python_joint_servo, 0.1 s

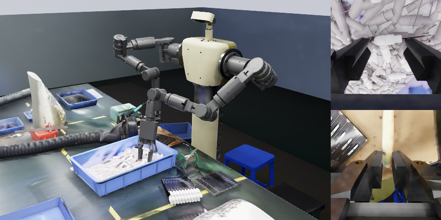R joints -5 76 -22 -118 77 73 127, 182 -258 62, -4 -3 -100, -34 -94 4, 12. L joints -128 -114 160 -62 -12 99 82, 467 74 42, 23 13 -96, -46 89 1, 45. Camera 1243 1419 878, -52 -78 -34, -83 56 0
right.servo_j([-0.080, 1.332, -0.383, -2.063, 1.352, 1.278, 2.218])
right.gripper.move(0.012)
left.servo_j([-2.227, -1.983, 2.795, -1.078, -0.216, 1.727, 1.435])
left.gripper.move(0.045)

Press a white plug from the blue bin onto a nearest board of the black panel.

right.servo_j([-0.178, 1.382, -0.413, -2.018, 1.267, 1.270, 2.313])
right.gripper.move(0.007)
left.servo_j([-2.207, -1.995, 2.762, -1.081, -0.173, 1.739, 1.461])
left.gripper.move(0.039)
